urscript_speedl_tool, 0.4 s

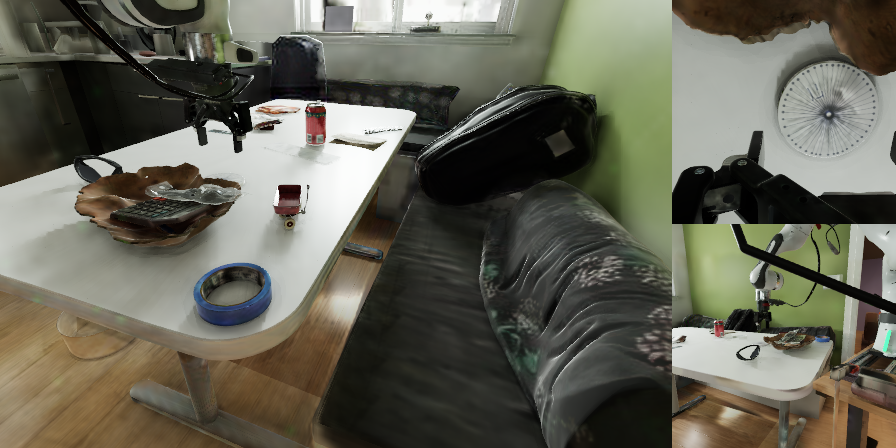R -243 219 692, -4 100 0, -93 -4 37, 89. Camera 307, 1 50 87, 100 -3 0

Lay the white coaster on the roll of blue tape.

speedl(in_tool([-0.071, 0.029, 0.108, 0.04, -0.04, 0.03]), a=5)
rq_move(0)
